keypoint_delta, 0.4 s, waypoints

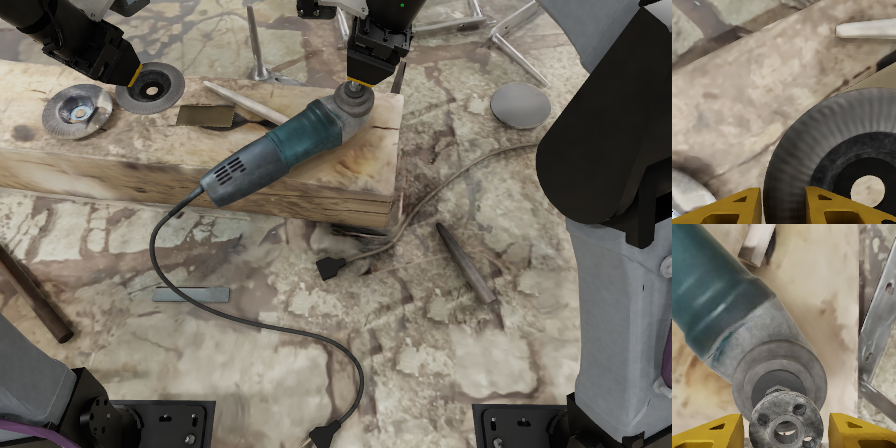R 22 374 395, -35 93 8, 12 -4 99, 30. L -297 397 412, 17 94 30, 86 1 -52, 14. Camera 638, -2 91 41, 100 2 0

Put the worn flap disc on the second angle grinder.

R499500499507502529500504469 L447506497497498509521499496
